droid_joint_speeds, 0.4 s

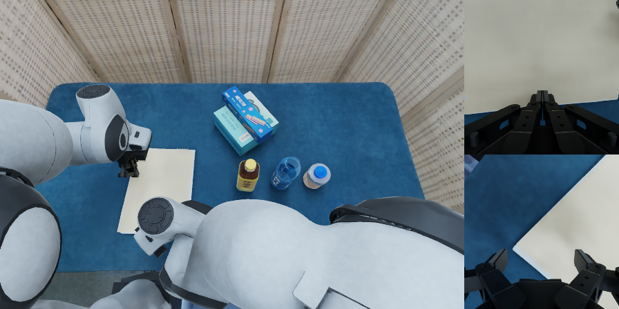R joints 46 17 12 -145 -17 165 -108, 232 160 34, 5 5 -100, 69 72 8, 85. L joints -9 10 18 -144 -1 138 53, 386 320 60, -27 0 -96, -96 -2 27, 1. Camera 154 5 838, 37 0 -93, 5 -100 2

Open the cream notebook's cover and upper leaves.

[0.05, 0.10, -0.06, 0.04, -0.05, 0.05, 0.04, 0.00, 0.01, 0.07, -0.02, 0.00, -0.03, 0.08, 0.02, 1.00]
